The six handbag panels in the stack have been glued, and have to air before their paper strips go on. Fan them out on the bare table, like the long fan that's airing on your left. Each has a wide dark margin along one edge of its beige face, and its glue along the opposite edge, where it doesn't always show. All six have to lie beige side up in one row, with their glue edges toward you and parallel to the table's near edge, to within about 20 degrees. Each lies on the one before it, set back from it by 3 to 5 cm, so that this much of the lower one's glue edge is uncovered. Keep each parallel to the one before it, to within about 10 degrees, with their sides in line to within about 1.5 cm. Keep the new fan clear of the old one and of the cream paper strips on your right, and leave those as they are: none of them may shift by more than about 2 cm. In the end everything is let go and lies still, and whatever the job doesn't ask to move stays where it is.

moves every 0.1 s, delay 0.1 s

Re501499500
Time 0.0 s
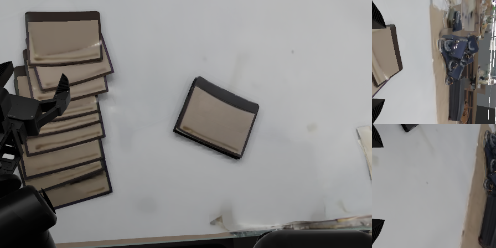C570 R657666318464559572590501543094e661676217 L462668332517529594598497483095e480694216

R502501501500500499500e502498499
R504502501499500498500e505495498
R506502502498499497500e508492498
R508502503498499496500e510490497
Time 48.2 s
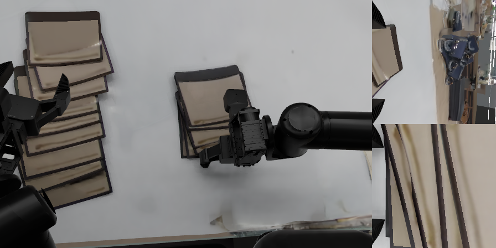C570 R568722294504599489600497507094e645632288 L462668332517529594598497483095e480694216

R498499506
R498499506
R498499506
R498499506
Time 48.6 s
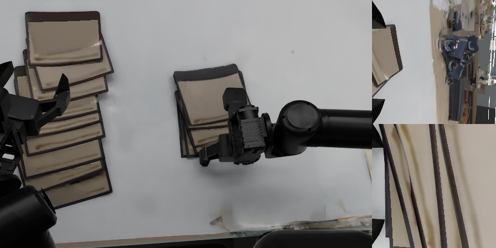C570 R568722295504599489600497507094e644632288 L462668332517529594598497483095e480694216

R497498507
R497498507
R497498507
R497498506
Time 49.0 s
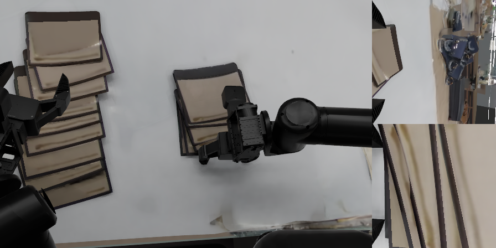C570 R568722297504599489600496507094e644632288 L462668332517529594598497483095e480694216

R498498505
R498498504
R498498504
R498498504
R498498503
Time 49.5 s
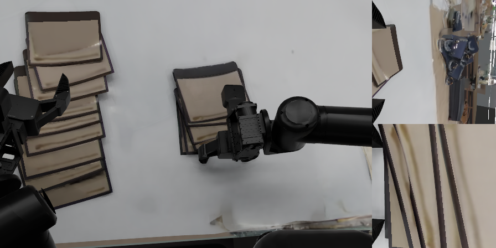C570 R568722297504599489600497507094e643632288 L462668332517529594598497483095e480694216

R498498502
R499499501
hold
hold
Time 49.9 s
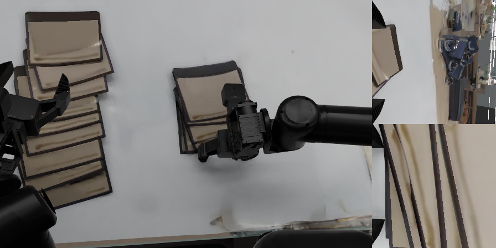C570 R567722298504599490600497507094e644632288 L462668332517529594598497483095e480694216

hold
R501499499
R502499498
R503499497
R503499498
R503500499
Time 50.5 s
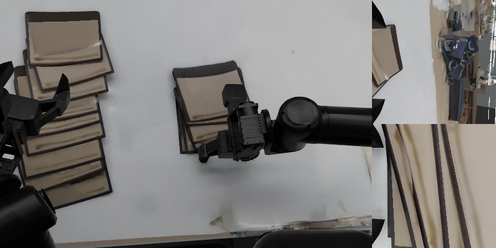C570 R568721297503599490600497507094e644631288 L462668332517529594598497483095e480694216

R502500500
R501500501
R501500502
R501500503
hold
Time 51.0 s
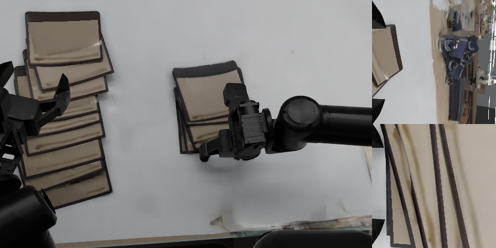C570 R568721298504599490600497507094e644631288 L462668332517529594598497483095e480694216

R500500502
R500500503
R500500504
R500501504
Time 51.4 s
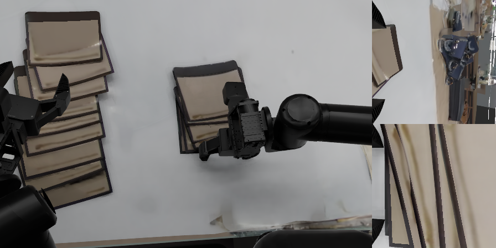C570 R568721299504599490600497507094e644631288 L462668332517529594598497483095e480694216

R500501504
R500500503
hold
hold
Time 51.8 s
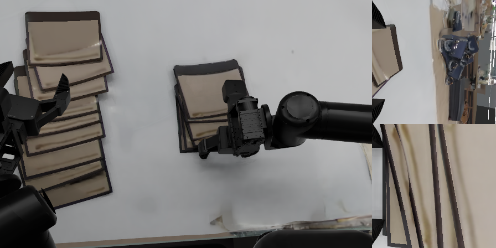C570 R568721300504599490600497507094e643631289 L462668332517529594598497483095e480694216

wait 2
R500501502
R500501503
R500500504
R499500504500500499500
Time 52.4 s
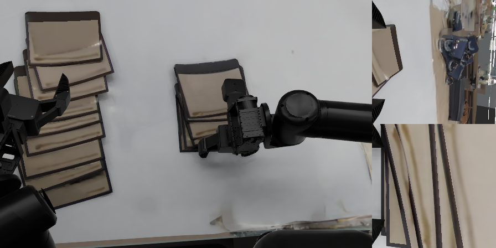C570 R568721301504599490600497507094e643631289 L462668332517529594598497483095e480694216

R499500503
R499500503
R499500503
R499500504
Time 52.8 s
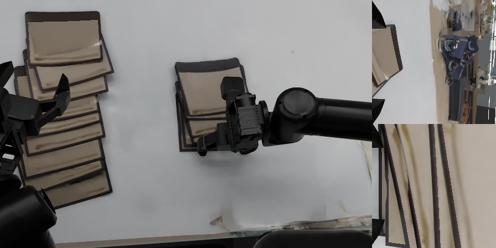C570 R567721302505599490600496507094e642631289 L462668332517529594598497483095e480694216

R499500504
R499500504
R498500504
R498500503
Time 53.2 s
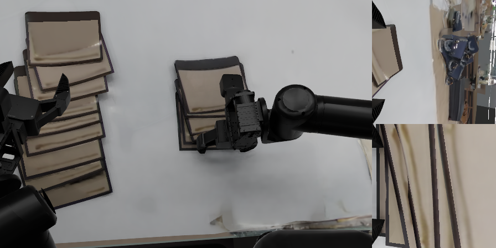C570 R567721304505599490600496507094e641631290 L462668332517529594598497483095e480694216

R499500503
hold
hold
hold
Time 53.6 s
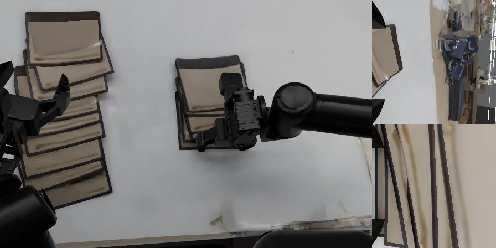C570 R566721304505599490600496507094e640631290 L462668332517529594598497483095e480694216

hold
R498501506
R496501511
R497500510
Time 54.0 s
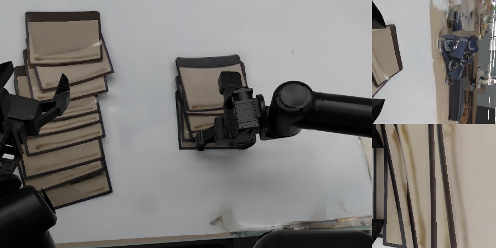C570 R565721306505599490600496507094e639631291 L462668332517529594598497483095e480694216

R497500510
R496500512
R497500509
R499497503500500501500
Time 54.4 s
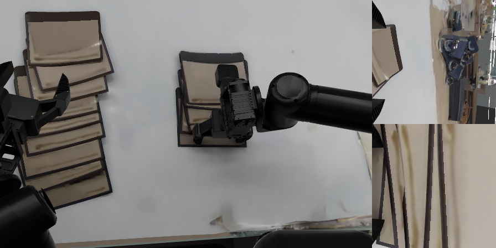C570 R564721310505599490600496507094e637631291 L462668332517529594598497483095e480694216

R499495498499500503500
R499496502
R499499507
R496500511e493506502
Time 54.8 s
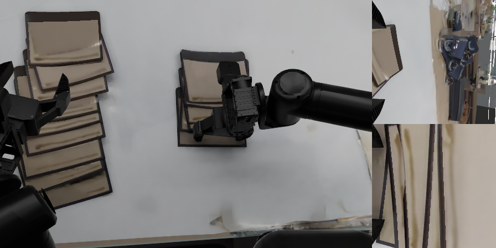C570 R564720312502599489600499507094e636631292 L462668332517529594598497483095e480694216

R494500511e491507502
R494501510
R496501506
R497501506
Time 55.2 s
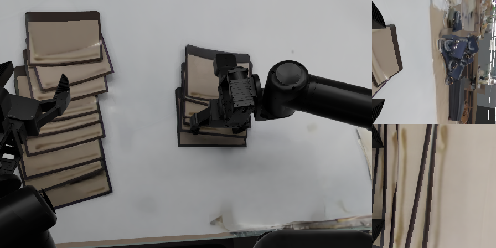C570 R561720315502599489600499507094e634632292 L462668332517529594598497483095e480694216

R498501507
R498501508
R498501507
R497501505
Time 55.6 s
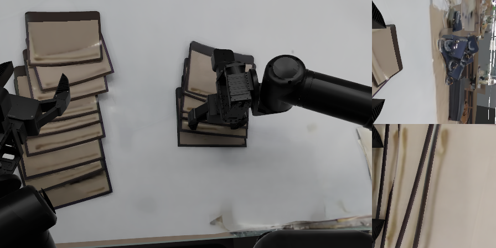C570 R560720319502599489600499507094e631632293 L462668332517529594598497483095e480694216

R498495500
R499489496500500501500
R500489496e508501497
R501491503e503502499
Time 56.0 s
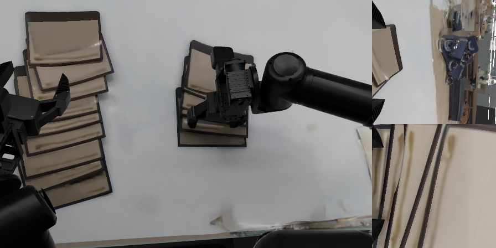C570 R560716319501599490600499507094e631631293 L462668332517529594598497483095e480694216

R500492506
R500495505
R499498501
hold
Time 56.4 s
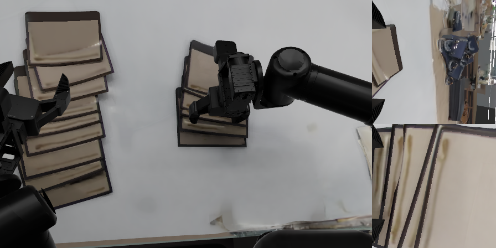C570 R560715320501599489600500506094e632631293 L462668332517529594598497483095e480694216

hold
R500501493
R501502487501500500500
R503503484
R503504483501501500500
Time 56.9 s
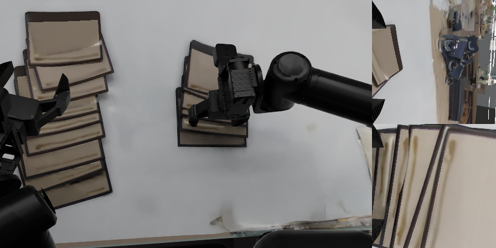C570 R560715317501600491600500506094e634631292 L462668332517529594598497483095e480694216

R502504486
R502504485501500499500
R503504485
R503504482501501500500
